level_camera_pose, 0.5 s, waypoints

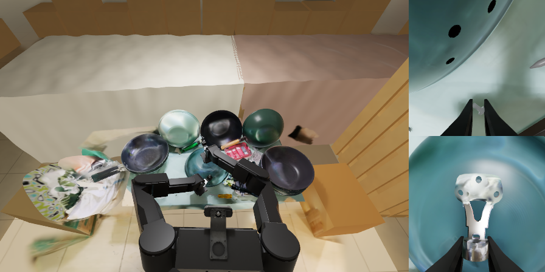R 11 1067 677, -17 96 21, 90 7 43, 25. L -44 1159 490, 0 100 0, 64 0 -77, 12. Camera 1171, -1 77 64, 100 1 0
R503767419483596521590507543025 L489790372500600500564500423012

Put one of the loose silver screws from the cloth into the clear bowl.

R505759419483596520590506543000 L489786372500600500564500423000
